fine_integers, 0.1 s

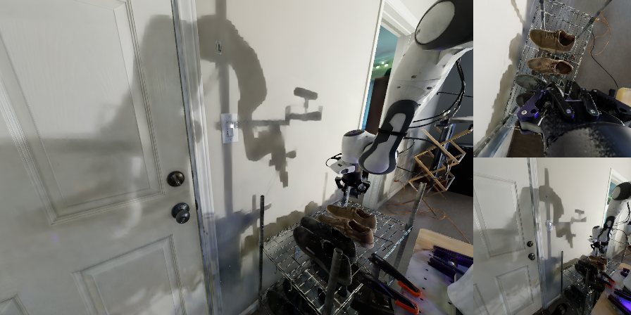R 371 -313 67, -1 -30 -96, -98 -21 7, 47. Camera 142 553 476, 79 -55 -26, -57 -82 -4
37060,-31286,6748,22547,-18105,2662,4669

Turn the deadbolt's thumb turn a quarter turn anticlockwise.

37718,-22715,12137,23094,-16903,4877,4610
